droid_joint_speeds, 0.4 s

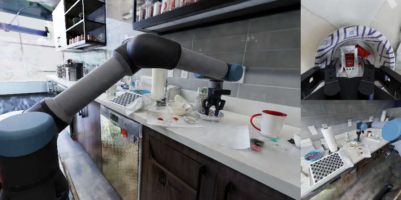R joints -191 -37 46 -99 -90 114, 838 -26 31, 0 1 -100, -82 58 0, 45. Camera 18 -437 287, 62 75 -22, 77 -63 4

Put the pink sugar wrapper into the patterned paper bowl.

[-0.05, -0.13, -0.08, 0.22, 0.00, -0.05, 0.47]
